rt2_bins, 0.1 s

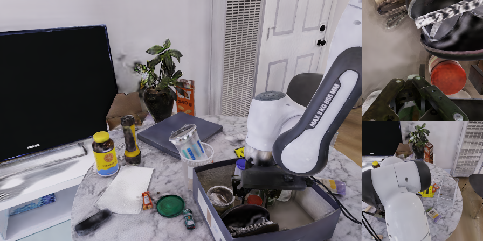R 503 79 42, 0 0 -100, 76 65 0, 62. Camera 261 595 596, 65 -61 -45, -70 -72 -3

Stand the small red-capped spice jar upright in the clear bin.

0 128 128 128 128 128 128 82
